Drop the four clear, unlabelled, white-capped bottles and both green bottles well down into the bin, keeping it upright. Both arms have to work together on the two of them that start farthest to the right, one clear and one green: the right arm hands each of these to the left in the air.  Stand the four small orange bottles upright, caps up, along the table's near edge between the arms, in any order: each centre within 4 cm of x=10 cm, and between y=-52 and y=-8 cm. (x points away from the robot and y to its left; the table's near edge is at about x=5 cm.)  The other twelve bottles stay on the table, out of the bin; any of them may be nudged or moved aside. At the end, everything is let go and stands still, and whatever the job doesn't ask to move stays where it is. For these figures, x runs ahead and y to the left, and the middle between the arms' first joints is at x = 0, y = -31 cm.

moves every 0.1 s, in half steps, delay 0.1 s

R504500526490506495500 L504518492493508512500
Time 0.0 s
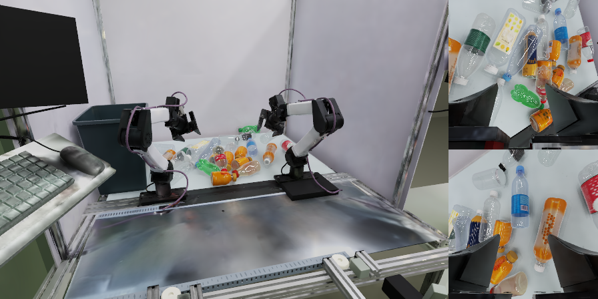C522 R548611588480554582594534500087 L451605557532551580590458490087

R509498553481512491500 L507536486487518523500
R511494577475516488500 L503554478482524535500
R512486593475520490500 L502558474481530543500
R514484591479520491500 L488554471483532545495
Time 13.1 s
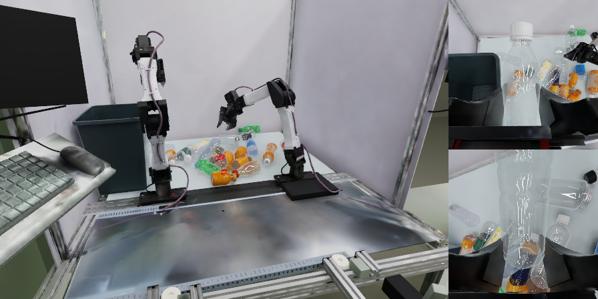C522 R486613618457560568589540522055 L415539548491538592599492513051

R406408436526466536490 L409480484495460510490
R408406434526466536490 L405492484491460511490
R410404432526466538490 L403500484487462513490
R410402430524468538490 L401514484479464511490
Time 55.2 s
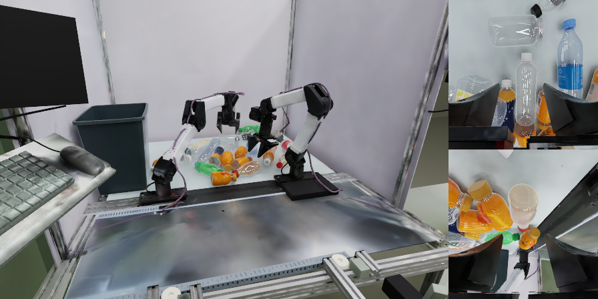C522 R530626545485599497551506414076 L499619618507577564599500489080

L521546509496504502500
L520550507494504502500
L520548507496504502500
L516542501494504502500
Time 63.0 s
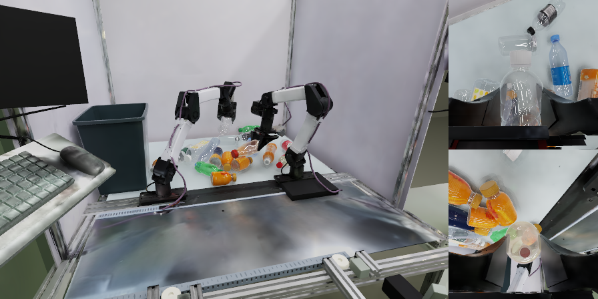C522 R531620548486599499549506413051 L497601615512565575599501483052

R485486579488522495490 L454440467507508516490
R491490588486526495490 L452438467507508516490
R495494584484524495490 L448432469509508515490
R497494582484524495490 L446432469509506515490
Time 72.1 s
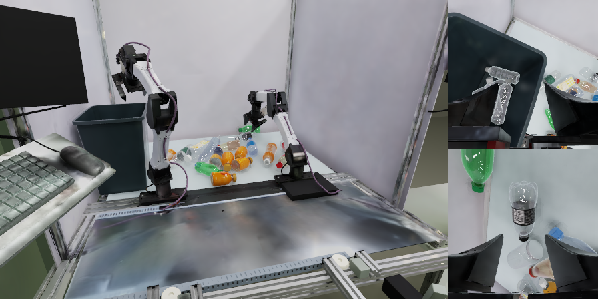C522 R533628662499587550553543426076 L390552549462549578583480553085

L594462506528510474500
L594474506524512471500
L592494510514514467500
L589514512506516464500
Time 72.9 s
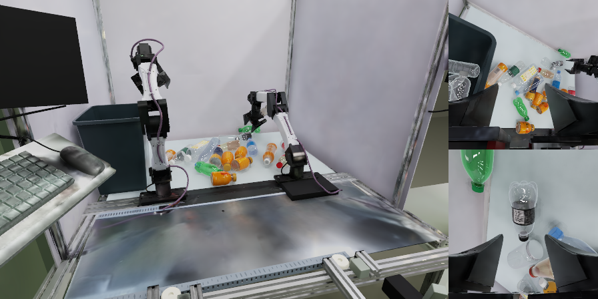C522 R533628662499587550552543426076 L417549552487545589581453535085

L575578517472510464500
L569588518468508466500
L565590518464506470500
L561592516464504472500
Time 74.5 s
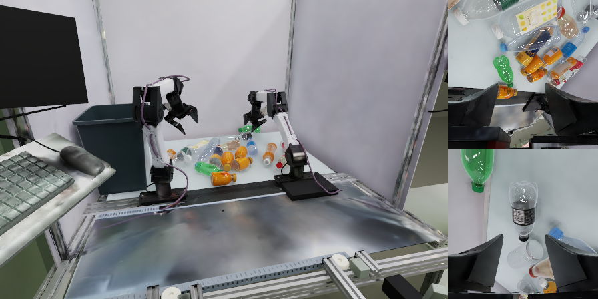C522 R533628662499587550552543426076 L450596558518588543564456563085

L534602476458490501500
L532602474458490501500
L528596470462490504500
L522586467466490506500
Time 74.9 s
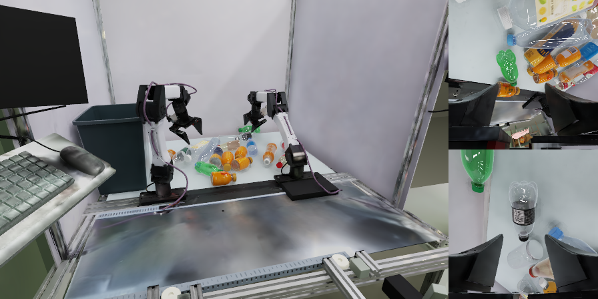C522 R533628662499587550552543426076 L454610556517595526562469572085

L518572467470492506500
L512550473478492505500
L508546472480494505500
L506542470480494505500
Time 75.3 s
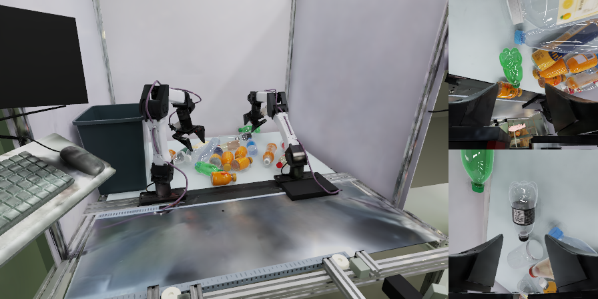C522 R533628662499587550552543426076 L457619555515598516560478577085

L506544468480496507500
L506542468480498507500
L506540468480498507500
L504536468482498507500
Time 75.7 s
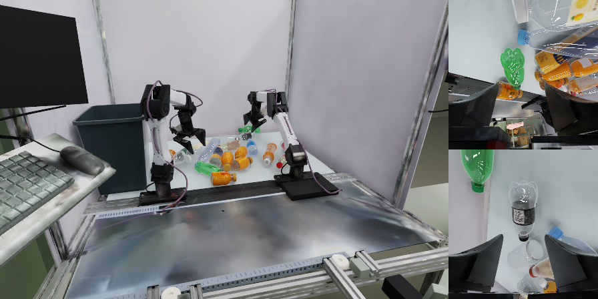C522 R533628662499587550552543426076 L458622554514598512559482579085

L504536468482498507500
L502538466480498507500
L500532468482498507500
L500526470484498505500
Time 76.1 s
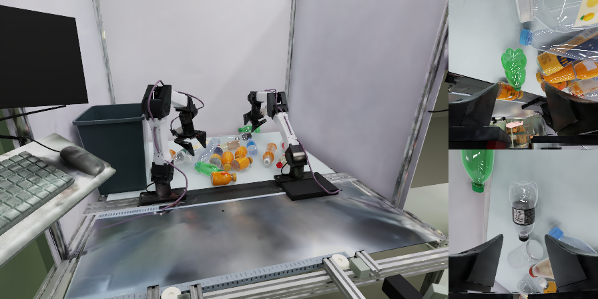C522 R533628662499587550552543426076 L459625553513599509558485580085

L500520470486500505500
L500518472488500505500
L500518472488500505500
L500518472488500505500
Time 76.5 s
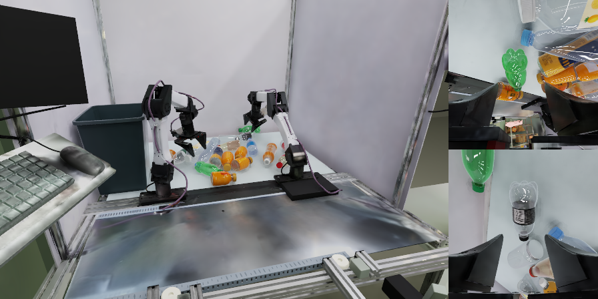C522 R533628662499587550552543426076 L459626553513599508558486581085

L498516474488500505500
L495512480490500503500
L495506486494500504500
L497502490
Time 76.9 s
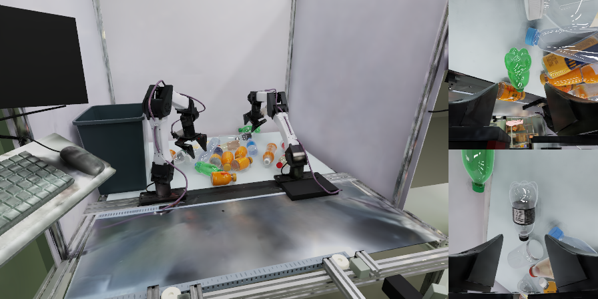C522 R533628662499587550552543426076 L459628550511599504558490581085

L498500494
hold
hold
hold
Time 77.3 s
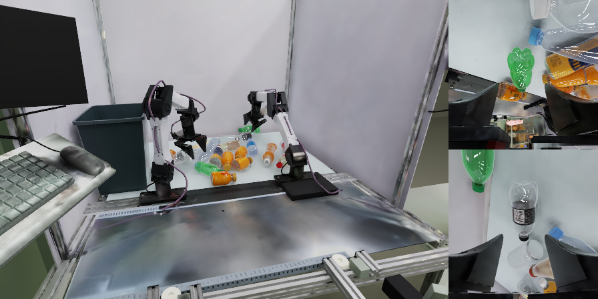C522 R533628662499587550552543426076 L459628549510599503558492581085

hold
R497526514 L506524498498500500500
R494550526500504500500 L512550497
R490574537 L514574499
R485596549 L513584511
R483608553 L512576525506500498500
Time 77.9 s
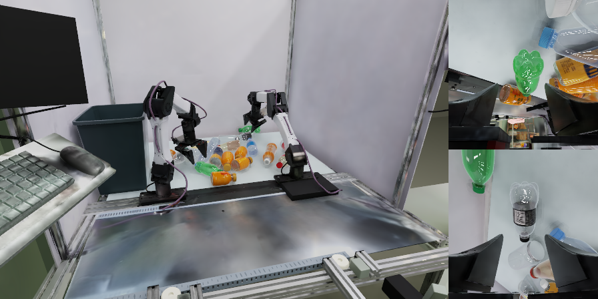C522 R533630663499586550552543426076 L459635545509600497559497581085

R483606547 L512566531510498497500
R486586539 L514552533512500497500
R486566535 L512544529510500497500
R486544529 L510526527510500497500
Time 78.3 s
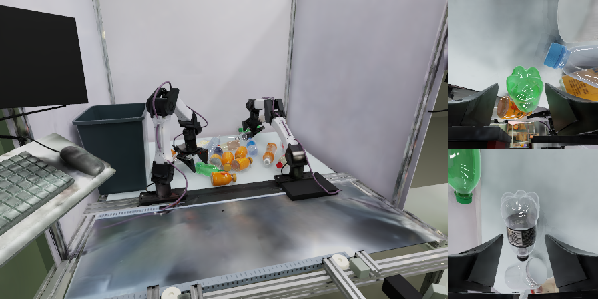C522 R531642668500588548551541425076 L460646546508600497558498581085

R489534523 L509514523508500497500
R491532517 L505504518508500497500
R491532515 L505502514506500498500
R491536513 L503502512
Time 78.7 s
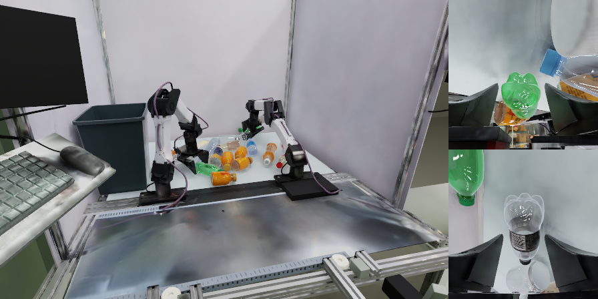C522 R531642670500587550551543425076 L460648547509600499559496581085

R491538511 L503500512
R492538507 L503500510
R492530501 L501500508
R492510501500498500460 L502500506502500498460
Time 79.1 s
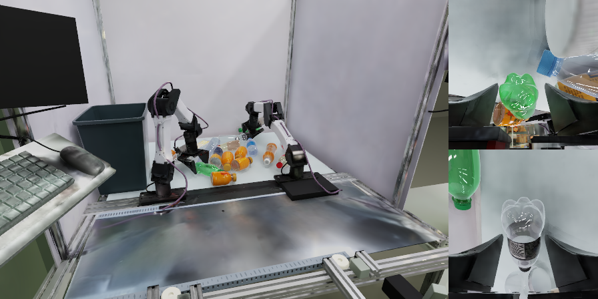C522 R531647671500587549551542425076 L461648548509600500559494581085

R494496502502498500460 L500500504500498500460
R496498502502498500460 L500500502500500500460
R500498500500500500460 L500500500500500500460
R500500498500500500460 L500500500500500500460
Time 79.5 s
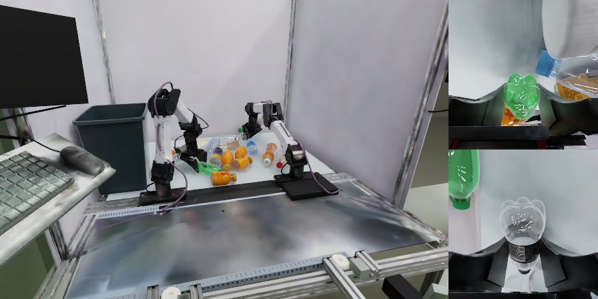C522 R530647671500586550551543426048 L461648549510600501559494581052

R502502498498500500460 L500500500500500500460
R502486496500500500490 L500484502
R504472492502500502490 L500470502
R507438486504500502490 L500436504
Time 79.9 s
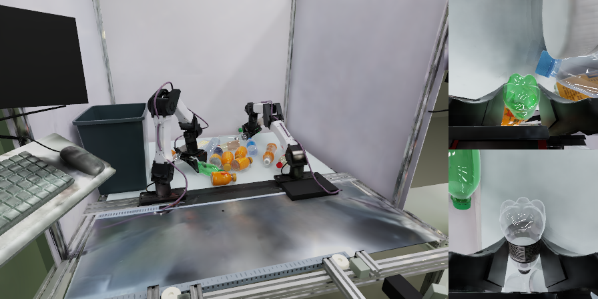C522 R530647671500586551551544426048 L461648549510600501559494581052

R511404479508500502490 L500404506
R514372471512500505490 L498376502
R516340469518500505490 L495360492
R511354483520500507490 L493392484
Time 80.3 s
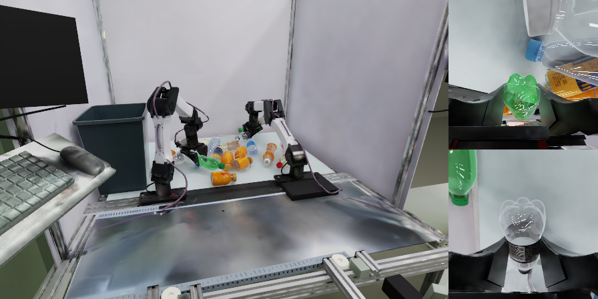C522 R531643667500587549551542425048 L462638552510600502559493581052

R511366489520500507490 L490408475
R513394485516500505490 L488420469
R515438479506500502490 L490436473
R515456483 L493448482
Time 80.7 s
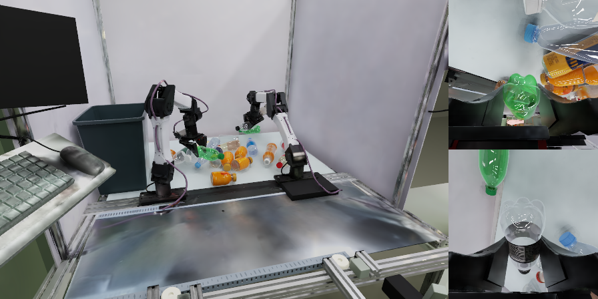C522 R531626666498583556550550429048 L461627551509600501559494581052

R513458491 L493464486
R512462493 L495474488
R512462493 L496474494
R512462493 L498474496
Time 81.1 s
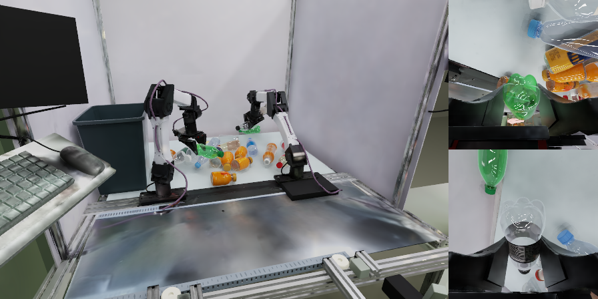C522 R531626665498583556550549429048 L461624549509600499559495581052

R508462493 L498476498
R504466496 L500482500
R502482496 L500492500
hold
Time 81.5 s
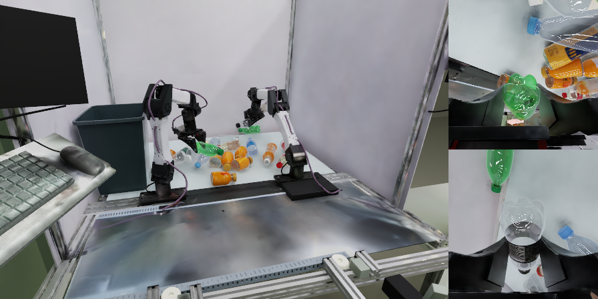C522 R532620664498581559550552430048 L460621549510600502559493581052

R502514498
R502516498
R502514500
R502514500
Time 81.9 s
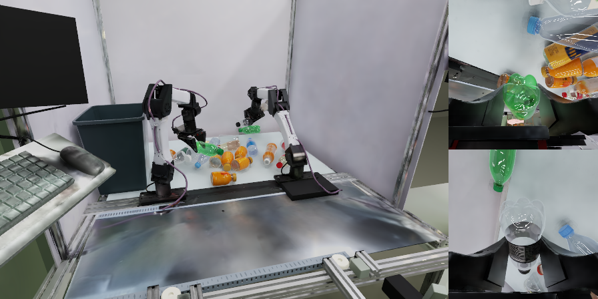C522 R532619664497581559550552431048 L460621549510600502559493581052

R502514500
R500514500
R500512500
R500512500
R500512500
R510512493497486492490 L489480511510500499490
R521510485493474482490 L478456525520502499490
R531510480492462473490 L468432534532504500490
R538506476492456469490 L457412539540504501490
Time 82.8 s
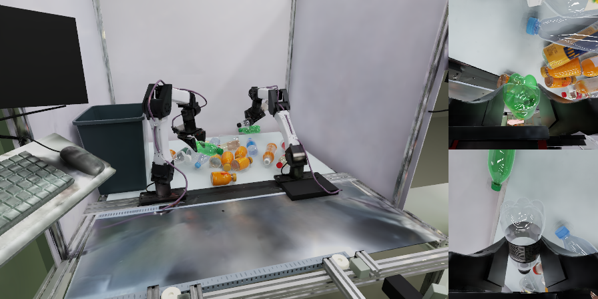C522 R533620663497582557556549433048 L460619550510599504559491580052

R537498478494452470490 L452406535542506505490
R535490480496450470490 L450408529540506506490
R533484482498448470490 L448414525540506508490
R533482484498446472490 L447416521537504510490
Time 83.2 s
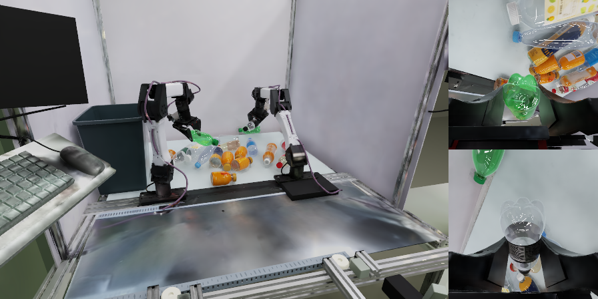C522 R540622659497585552575536445048 L454606556510597524559475576052

R535484484498446472490 L445414517537504512490
R537484484498446472490 L445410517539502512490
R539490484496446472490 L443412514539502514490
R539492482496446472490 L441412510539500516490
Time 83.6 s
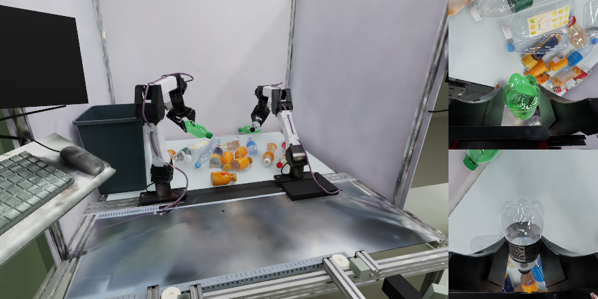C522 R545621656496587549590524464048 L447594558507591541561464571052

R541490487496446472490 L439412506539500518490
R541496487496446472490 L440410504539498518490
R543496489496446472490 L438410502537498520490
R543498491496446472490 L438410500537496520490
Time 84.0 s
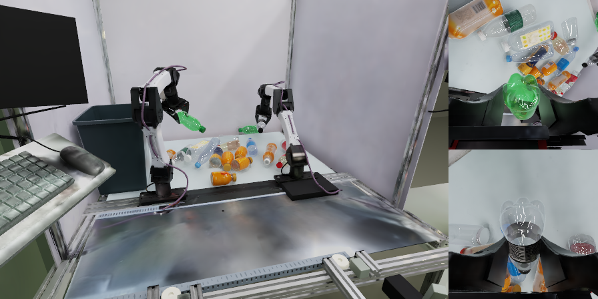C522 R552621654496589545599511487048 L439582559501583556562456565052

R545500493494446472490 L438410496537494522490
R544500495494444474490 L438412492537494522490
R544502497494444474490 L438410490537492524490
R547506493492444473490 L437408490537492524490
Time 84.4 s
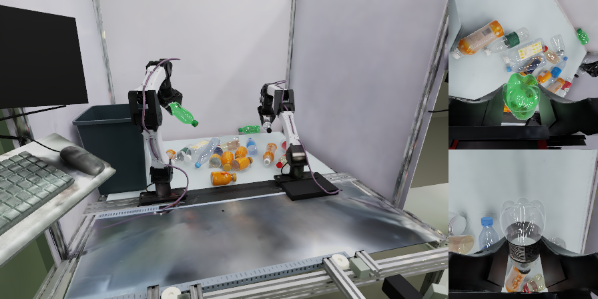C522 R559621652497591541599498511048 L431570557492574567564452560052

R544506497492446473490 L439408488534490526490
R542508499494446474490 L437408486534488526490
R540508504494446474490 L439408482534488528490
R540512504494444474490 L437408480534486528490
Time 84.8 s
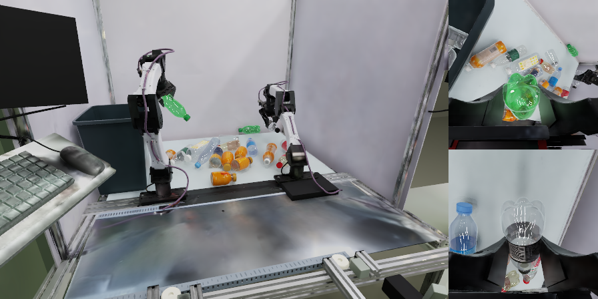C522 R566622652499593537592487536048 L423559554482562576566450556052

R540516508494444474490 L437406478534484530490
R539520512494446474490 L437402478534484530490
R535528518496446472490 L437402476532482532490
R533536524496448472490 L436400474532480534490
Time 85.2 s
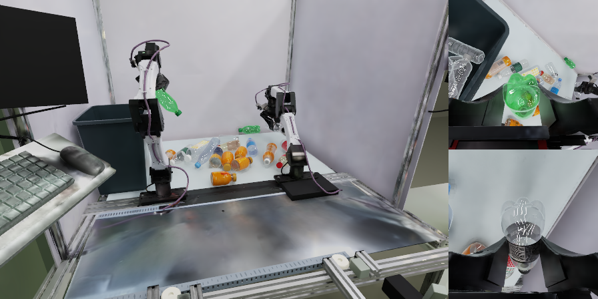C522 R572625652500595533578480559048 L415549548470551581568452556052

R523556521499458478490 L436400472530480534490
R517578519499470484490 L436402468530478536490
R511594513501484490490 L434402466528476536490
R507566520510492495490 L438404462526474538490
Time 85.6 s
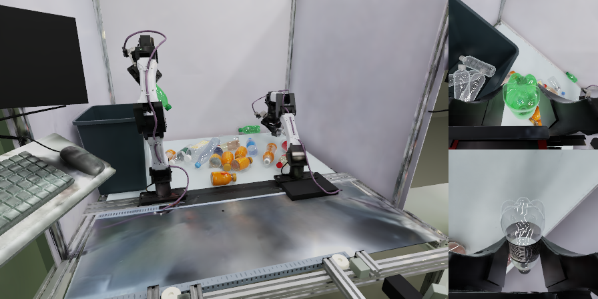C522 R575637652502597526563478575048 L406539543456539581568456558052

R504542532518496497490 L434404460522472539490
R502524532518500499490 L435406458519470541490
R500500530518500499490 L427416457509468543490
R499494522514500501490 L423426457501466544490
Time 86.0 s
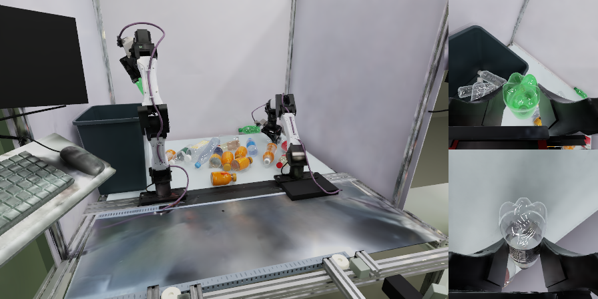C522 R576648652504596527560476576048 L398529536441526577567463564052

R497494516510500501490 L420452473486468539490
R495494514508500501490 L420480493474474534490
R495496512506500502537 L427512515462482524490
R495496510506500502537 L430540536455490515490
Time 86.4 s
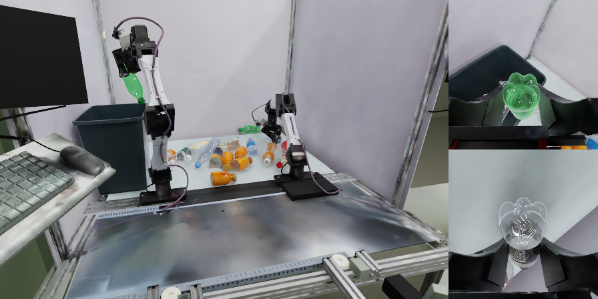C522 R576648654505595530560474575049 L388525529427521565561478576052

R496496508504500502534 L439558542451496507490
R496494504 L447568539452500503490
R496464502 L458578535452504497490
R496436502 L466580530454506495490
